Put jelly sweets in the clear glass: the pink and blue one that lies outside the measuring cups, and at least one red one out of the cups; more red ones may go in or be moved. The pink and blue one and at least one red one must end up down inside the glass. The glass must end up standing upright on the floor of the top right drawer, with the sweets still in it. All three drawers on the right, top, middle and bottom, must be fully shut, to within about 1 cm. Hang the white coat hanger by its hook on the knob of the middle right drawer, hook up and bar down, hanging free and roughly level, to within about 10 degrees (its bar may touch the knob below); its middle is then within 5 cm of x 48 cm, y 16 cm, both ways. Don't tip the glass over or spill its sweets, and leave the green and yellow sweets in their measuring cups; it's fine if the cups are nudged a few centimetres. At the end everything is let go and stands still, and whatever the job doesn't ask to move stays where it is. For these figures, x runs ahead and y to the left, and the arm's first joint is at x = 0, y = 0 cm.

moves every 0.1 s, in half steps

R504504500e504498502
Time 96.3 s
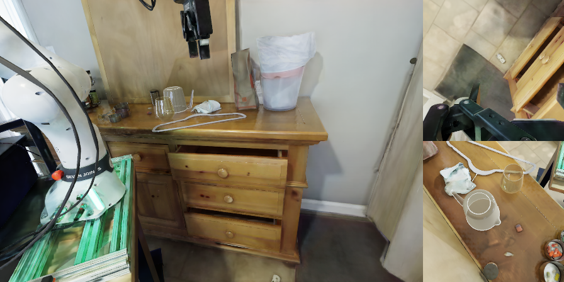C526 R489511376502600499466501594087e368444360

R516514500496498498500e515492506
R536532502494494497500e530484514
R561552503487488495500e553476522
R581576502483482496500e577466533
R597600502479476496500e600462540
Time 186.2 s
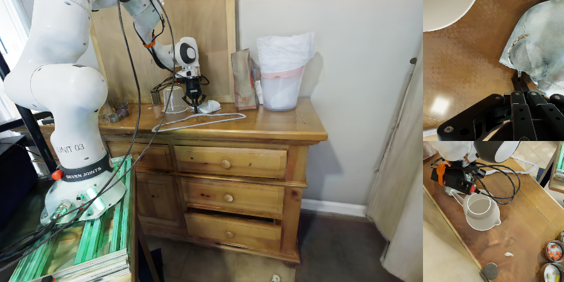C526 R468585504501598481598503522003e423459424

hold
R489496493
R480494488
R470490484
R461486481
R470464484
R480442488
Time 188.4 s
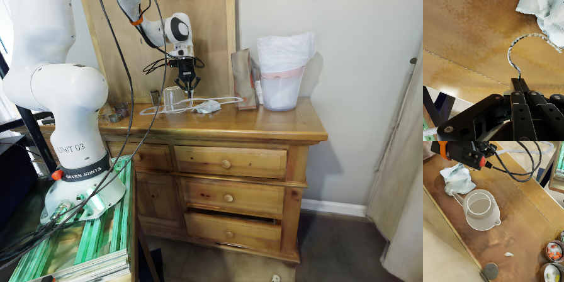C526 R464561494501598480598503521002e417446408

hold
R498502502
R496504502
R498504502
hold
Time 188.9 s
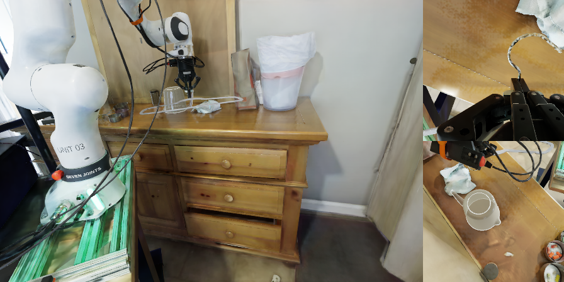C526 R464561494501598480598503521003e417446408

hold
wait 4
R509504473498496502498
R517506443496494502498
R524506416495492505498
R518502419497492504498
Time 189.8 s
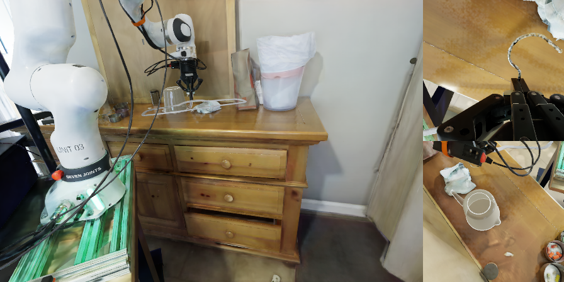C526 R467563489500597478597505523003e418446407

R517496411497492504498
R515490406498490504498
R515492395498490504498
R509492410498490504498
R511492408498490504498
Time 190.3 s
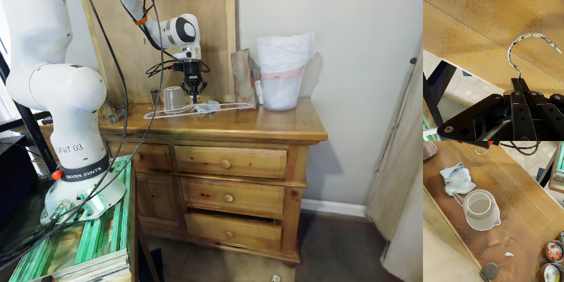C526 R471563476499597474596509527003e419443401

R511494406498490504498
R516496397498490504498
R510496414500492502498
R511496412500492504498
R511496410500490504498
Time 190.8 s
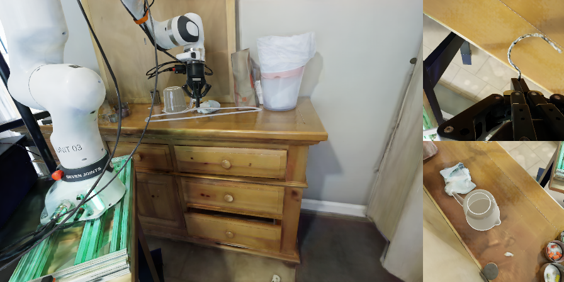C526 R476564460498595470594512532003e418441394

R514498402500488504498
R510498416500490504498
R510502416502490504498
R510506414503488506498
R515510406503486506498
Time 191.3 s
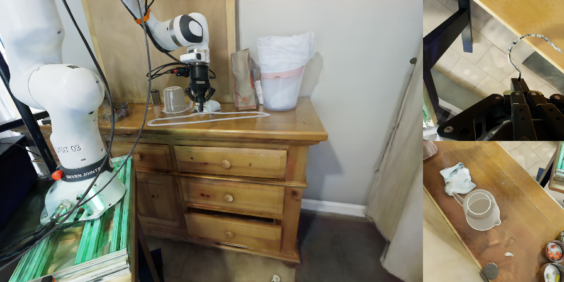C526 R480564444496594466592517537003e418439388

R509508426504490503498
R511514426505488505498
R513520428507486507498
R518528419507482509498
R522538415507480511498
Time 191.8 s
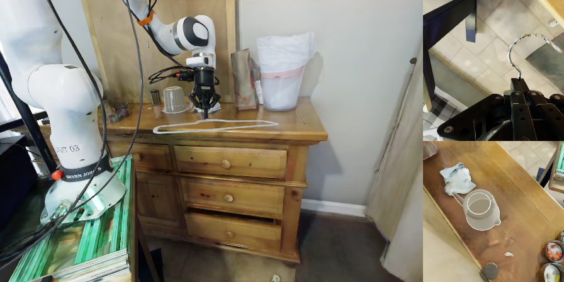C526 R484567432494593464588522542003e418438384

R522544413509478511498
R520548417510478513498
R521556423512476515498
R522562429512476515498
R526570432510476517498
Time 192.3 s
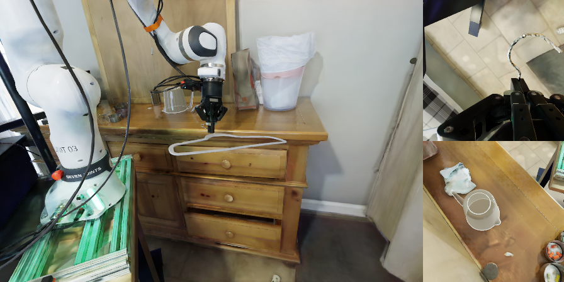C526 R490575414489593465578529555003e421439383

R517556454507482511498
R517562458510482513498
R517570462512480517498
R521578455513478521498
R519568461512482515498
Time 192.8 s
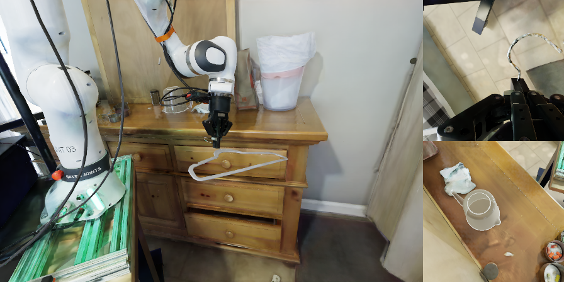C526 R493585404484593466567536565003e427442388

R523572461510482515498
R528574464512480515498
R532580462512478517498
R531566470510482513498
R531572470509482511498
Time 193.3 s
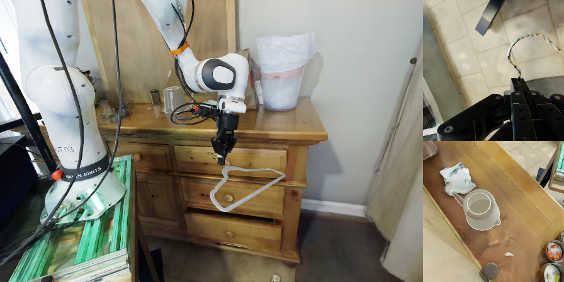C526 R496596396478592467555539574003e436446393

R531580474512478513498
R531590474514476512498
R526572481511482509498
R526578481511482509498
R526582483513478508498
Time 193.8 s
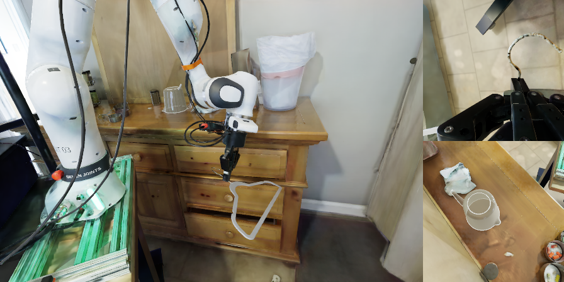C526 R500610390474591468539540583003e447455399

R530592482515476510498
R526574485513482506498
R526580485513482506498
R527584489513478505498
R527594491517476506498
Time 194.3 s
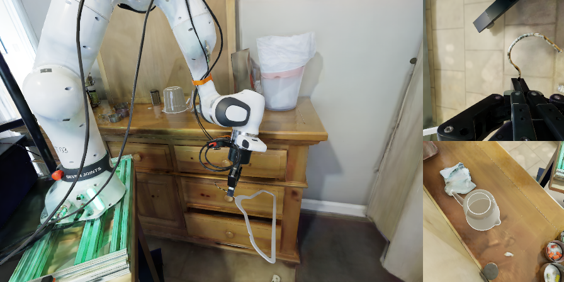C526 R502623386472591470523537590003e457465400

R523578493512482503498
R523584493514482502498e549564506
R525588493514478502498
R526596495517474504498
R524580497514480502498
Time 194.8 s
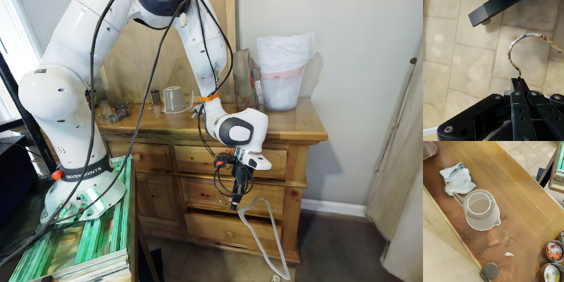C526 R504637385471592472508531595003e465475400

R523586493514482500498
R525590493516480500498
R525596491516478502498
R523580491514482500498
R521584487512482501498
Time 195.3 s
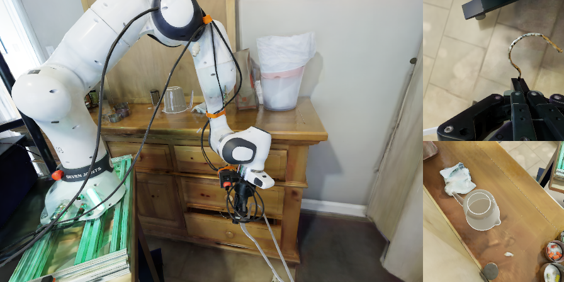C526 R505653383470592477493522597003e474488397

R518588486514482498498e533576486
R516596486514480500498
R515580488512486499498
R512584486512488499498
R510586483514488498498
